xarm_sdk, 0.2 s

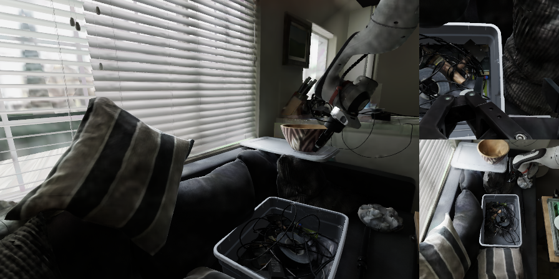R 473 -334 137, 48 -6 -87, 0 -100 7, 71. Camera 211 690 392, 66 -72 -21, -74 -67 -3
arm.set_servo_cartesian([472.7, -333.6, 136.6, 175.6, -28.8, 1.8])
arm.set_gripper_position(686)

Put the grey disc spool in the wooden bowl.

arm.set_servo_cartesian([457.0, -304.1, 113.7, 174.3, -29.2, 6.3])
arm.set_gripper_position(682)
